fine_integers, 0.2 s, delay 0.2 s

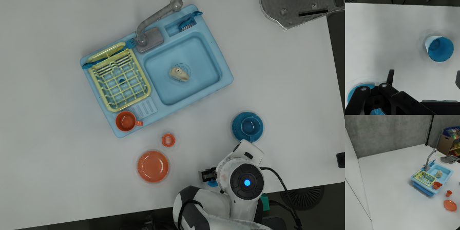R 354 -166 88, -1 1 -100, 0 100 1, 87. Camera 459 -38 1154, 7 -1 -100, -17 -99 0
35365,-16637,8751,-66,-31292,-86,8720

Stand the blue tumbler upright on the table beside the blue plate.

33299,-14745,9568,-111,-31364,-37,8750
